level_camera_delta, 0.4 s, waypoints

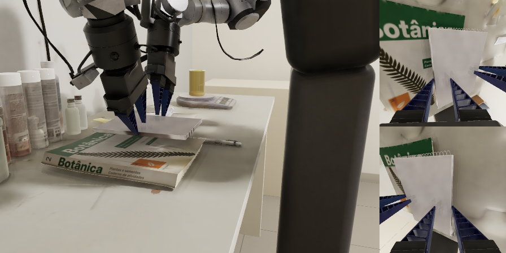R -76 171 777, -11 92 -39, 26 40 88, 40. L -112 172 657, 9 91 40, 26 -41 87, 41. Camera 244, 0 26 97, 100 0 0

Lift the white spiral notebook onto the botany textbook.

R489505481497500501498 L495505501504500500497
